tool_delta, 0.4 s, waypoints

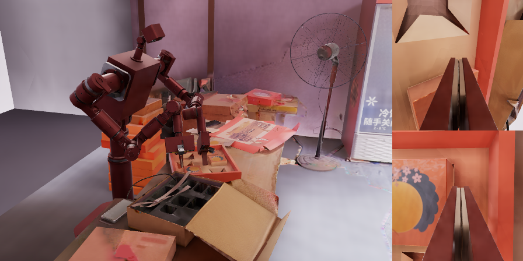R -70 763 1596, 10 91 -39, -99 4 -17, 0. L 45 766 1630, 8 73 -67, 13 -68 -72, 0. Camera 846, 0 34 94, 100 0 0

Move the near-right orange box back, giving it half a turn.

R500500500500500500500 L497501504499500500500
